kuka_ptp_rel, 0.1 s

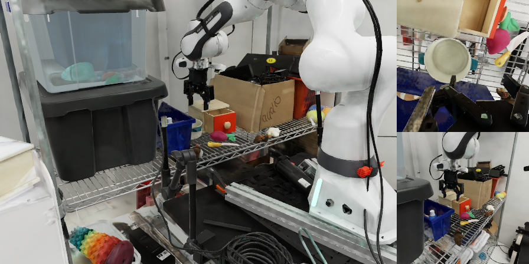R joints -19 47 20 -85 -20 131 -96, 724 -48 148, 4 -2 -100, -97 -23 -3, 84. Camera -428 650 569, 80 -48 -37, -52 -85 -1

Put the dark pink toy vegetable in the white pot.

PTP_REL {A1 0.16, A2 -0.17, A3 -0.90, A4 -1.42, A5 -1.63, A6 1.04, A7 -0.43}
GRIP(83.7)
